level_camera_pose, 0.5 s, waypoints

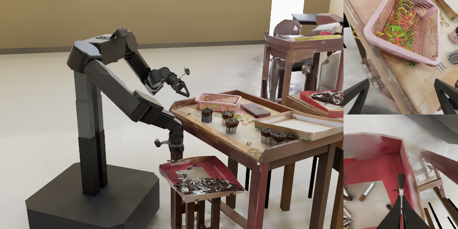R 20 872 1751, -1 100 0, -12 0 99, 2. L 85 630 2046, 72 63 -30, -5 -37 -93, 99. Camera 695, 0 34 94, 100 0 0
R505718688499600500488500599002 L521658762572563470495463407099

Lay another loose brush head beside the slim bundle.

R504701691500600500544500590000
